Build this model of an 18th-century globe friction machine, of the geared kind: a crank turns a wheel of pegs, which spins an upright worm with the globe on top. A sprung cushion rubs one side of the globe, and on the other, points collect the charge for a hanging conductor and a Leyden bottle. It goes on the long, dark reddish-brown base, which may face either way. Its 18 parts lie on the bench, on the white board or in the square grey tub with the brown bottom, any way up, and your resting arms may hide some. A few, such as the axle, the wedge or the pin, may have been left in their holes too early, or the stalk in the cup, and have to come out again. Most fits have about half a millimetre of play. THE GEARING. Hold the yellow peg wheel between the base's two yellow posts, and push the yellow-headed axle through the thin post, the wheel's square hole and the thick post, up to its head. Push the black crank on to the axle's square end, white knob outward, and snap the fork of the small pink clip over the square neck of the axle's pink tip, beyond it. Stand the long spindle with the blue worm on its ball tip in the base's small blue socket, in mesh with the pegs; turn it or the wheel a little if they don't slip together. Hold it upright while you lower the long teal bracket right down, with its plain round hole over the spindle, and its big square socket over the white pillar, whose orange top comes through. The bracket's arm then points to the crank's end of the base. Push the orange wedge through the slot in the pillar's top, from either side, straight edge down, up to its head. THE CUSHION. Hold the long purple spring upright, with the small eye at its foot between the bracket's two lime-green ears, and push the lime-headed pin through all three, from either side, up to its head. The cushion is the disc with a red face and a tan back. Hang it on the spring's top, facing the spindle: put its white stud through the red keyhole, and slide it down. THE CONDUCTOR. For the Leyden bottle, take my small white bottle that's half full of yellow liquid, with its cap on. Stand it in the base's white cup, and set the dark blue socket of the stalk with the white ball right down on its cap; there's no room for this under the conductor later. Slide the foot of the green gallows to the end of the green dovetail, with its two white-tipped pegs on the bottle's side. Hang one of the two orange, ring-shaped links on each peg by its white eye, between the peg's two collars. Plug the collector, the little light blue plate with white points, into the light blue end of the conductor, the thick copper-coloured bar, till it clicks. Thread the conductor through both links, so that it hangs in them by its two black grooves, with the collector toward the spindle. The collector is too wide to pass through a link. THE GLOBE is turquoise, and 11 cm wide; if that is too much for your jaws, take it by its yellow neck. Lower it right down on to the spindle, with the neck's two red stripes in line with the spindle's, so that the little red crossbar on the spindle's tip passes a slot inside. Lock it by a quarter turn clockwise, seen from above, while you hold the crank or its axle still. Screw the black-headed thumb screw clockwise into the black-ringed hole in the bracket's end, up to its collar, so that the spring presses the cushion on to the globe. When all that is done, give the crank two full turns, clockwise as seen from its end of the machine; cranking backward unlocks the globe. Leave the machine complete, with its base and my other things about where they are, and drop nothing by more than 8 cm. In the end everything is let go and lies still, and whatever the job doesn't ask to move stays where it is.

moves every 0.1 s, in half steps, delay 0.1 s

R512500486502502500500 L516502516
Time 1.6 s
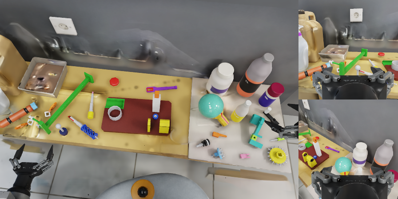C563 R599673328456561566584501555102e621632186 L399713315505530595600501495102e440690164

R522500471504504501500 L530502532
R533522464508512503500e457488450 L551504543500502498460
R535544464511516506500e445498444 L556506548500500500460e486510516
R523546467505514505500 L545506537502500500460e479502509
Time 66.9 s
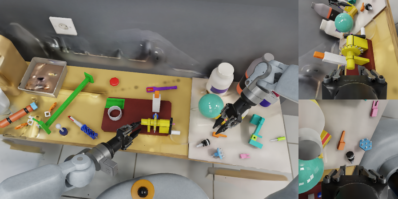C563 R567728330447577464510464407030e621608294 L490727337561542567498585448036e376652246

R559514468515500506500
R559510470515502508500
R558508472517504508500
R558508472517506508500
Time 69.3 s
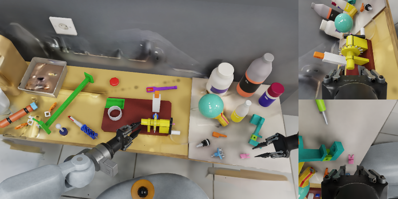C563 R604735311434575496505499400030e640627241 L490727336561542567497585448036e376652246

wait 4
R492512499
R484524498
R477530491
R477528489500498502500
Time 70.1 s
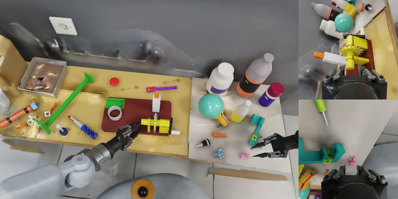C563 R602738312435576497504500400030e640626243 L490727336561542567497585448036e376652246

R485518490
R487516490
R484514496
R485514494
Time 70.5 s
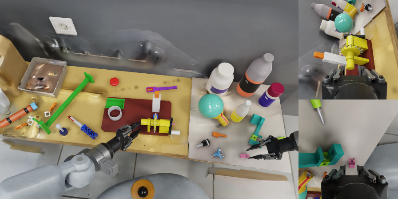C563 R599742311434575497504500400030e640625246 L490727336561542567497585448036e376652246

R489508494
R491508493
R491508495
R491508495
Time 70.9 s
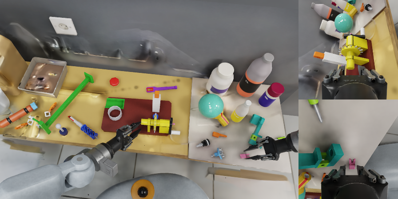C563 R598744311434575497505500400030e640624249 L490727336561542567497585448036e376652246

R490508497
R491508495
R491508495
R493504495500500500471
